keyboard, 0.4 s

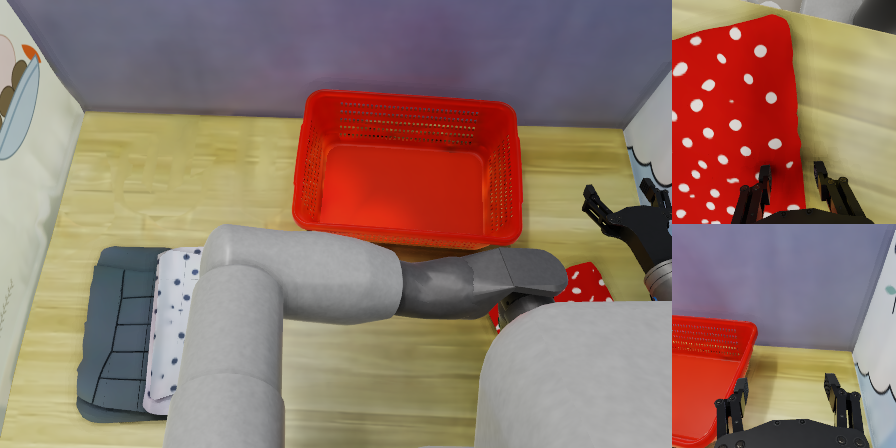R 379 762 434, -14 27 95, 99 2 14, 72. L 276 953 233, 24 96 -14, -94 19 -28, 41. Camera 980, 0 89 45, 100 0 0

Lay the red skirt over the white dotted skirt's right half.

L> f6 x4
